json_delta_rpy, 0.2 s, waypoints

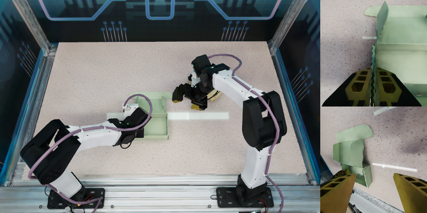R 354 -99 85, 4 45 -89, -10 -89 -45, 77. L 281 114 29, 57 1 -82, 0 -100 -1, 6. Camera -163 7 951, 50 -1 -86, -1 -100 0

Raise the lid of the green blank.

{"right": {"position": {"x": 13.2, "y": 35.9, "z": -7.1}, "rotation": {"roll": 12.8, "pitch": 0.0, "yaw": 5.3}, "grip": 0.93}, "left": {"position": {"x": 0.1, "y": -0.1, "z": 0.1}, "grip": 0.05}}
